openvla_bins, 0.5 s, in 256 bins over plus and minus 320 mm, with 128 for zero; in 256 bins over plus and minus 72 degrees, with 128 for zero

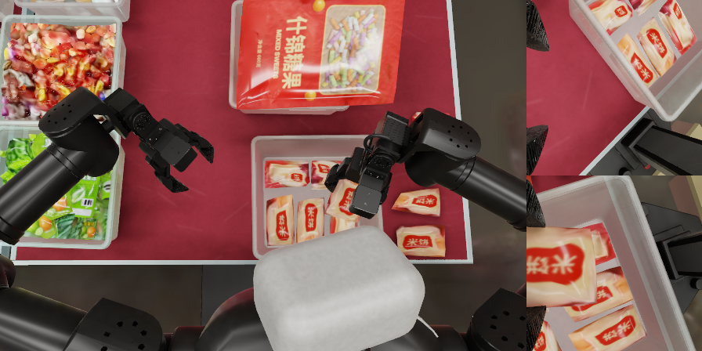R 197 49 972, -10 45 89, -94 -35 7, 75. L -144 0 948, 38 46 80, -65 75 -13, 73. Camera 1124, 0 -17 -99

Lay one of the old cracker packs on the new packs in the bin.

91 145 129 127 123 97 192 128 128 128 128 128 128 203
